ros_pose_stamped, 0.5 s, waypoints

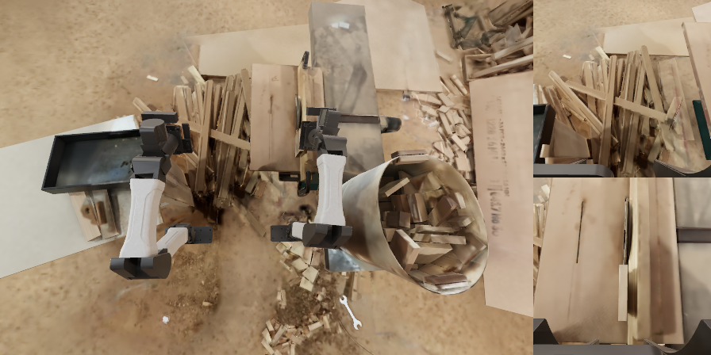R 345 -259 204, 53 -1 -85, -1 -100 0, 49. L 340 222 222, 73 -1 -68, 0 -100 1, 73. Camera 51 -23 972, 20 -9 -97, -2 -100 9
right_pose: {position: {x: 0.3450, y: -0.2594, z: 0.2036}, orientation: {x: 0.961, y: -0.002, z: 0.276, w: 0.003}}
right_gripper: {position: 0.0486}
left_pose: {position: {x: 0.3398, y: 0.2221, z: 0.2216}, orientation: {x: 0.917, y: 0.003, z: 0.398, w: 0.004}}
left_gripper: {position: 0.0729}

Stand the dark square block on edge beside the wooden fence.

right_pose: {position: {x: 0.3440, y: -0.2612, z: 0.2126}, orientation: {x: 0.958, y: -0.005, z: 0.286, w: -0.001}}
right_gripper: {position: 0.0496}
left_pose: {position: {x: 0.3396, y: 0.2222, z: 0.2211}, orientation: {x: 0.918, y: 0.003, z: 0.397, w: 0.004}}
